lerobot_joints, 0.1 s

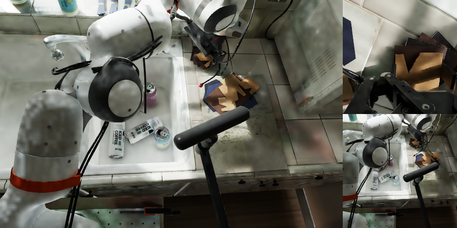R joints -10 56 -47 -60 40 103 11, 624 -444 19, 0 0 -100, 88 47 0, 72. Camera 29 -212 740, 42 -11 -90, -1 -99 11
{"j1.pos": -10.3, "j2.pos": 56.0, "j3.pos": -46.5, "j4.pos": -59.9, "j5.pos": 39.5, "j6.pos": 103.1, "j7.pos": 10.6, "grip.pos": 82}

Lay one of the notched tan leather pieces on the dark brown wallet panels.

{"j1.pos": -10.0, "j2.pos": 55.6, "j3.pos": -46.7, "j4.pos": -60.6, "j5.pos": 39.5, "j6.pos": 103.2, "j7.pos": 10.7, "grip.pos": 70}
